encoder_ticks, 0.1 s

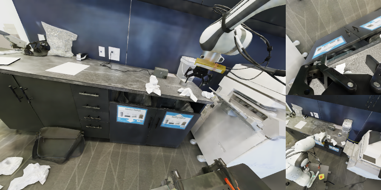R joints -13 15 0 -115 0 135 25, 600 -134 161, 6 0 -100, 61 79 4, 88. Camera 122 343 380, 81 -26 -53, -19 -97 18
1906,2219,2045,737,2049,3585,2333,88

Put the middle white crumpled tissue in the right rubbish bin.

1897,2288,2032,818,2044,3589,2341,88
